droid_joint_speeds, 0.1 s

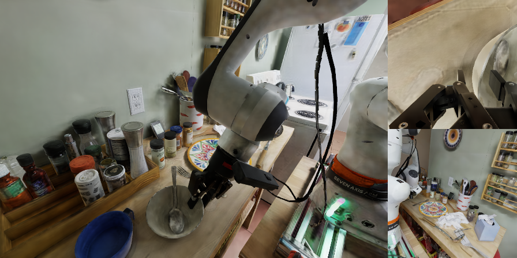R joints 26 7 29 -148 132 172 -58, 269 355 40, 16 51 -85, 28 80 53, 37. Camera 88 566 408, 63 -63 -46, -69 -72 4

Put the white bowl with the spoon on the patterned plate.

[0.02, 0.02, 0.00, 0.03, 0.03, 0.06, -0.03, 1.00]
